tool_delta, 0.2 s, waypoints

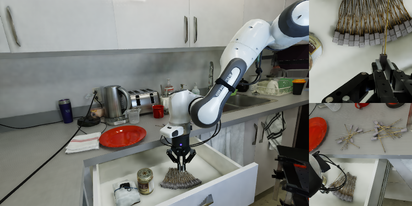R 88 447 565, -1 100 -10, 99 0 -13, 11. Camera 383, -2 24 97, 100 7 0

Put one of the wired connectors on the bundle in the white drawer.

R505477520500501499489
